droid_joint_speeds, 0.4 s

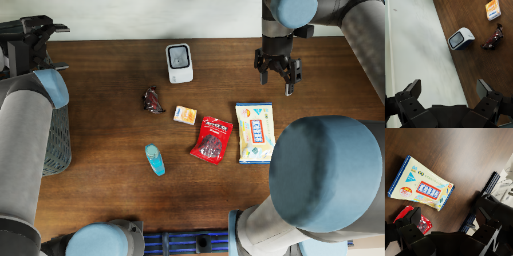R joints -186 -82 100 -78 -102 55, 402 -209 232, -52 -15 -84, -70 -49 52, 85. L joints -164 -96 125 -150 -136 127, 465 341 337, 55 -58 -60, -56 27 -78, 85. Camera 19 57 894, 37 -4 -93, -4 -100 2

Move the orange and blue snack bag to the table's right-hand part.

[-0.07, 0.90, -0.49, 0.37, 0.21, 0.92, 0.00, 0.00, 0.00, 0.00, 0.00, 0.00, 0.00, 0.00]
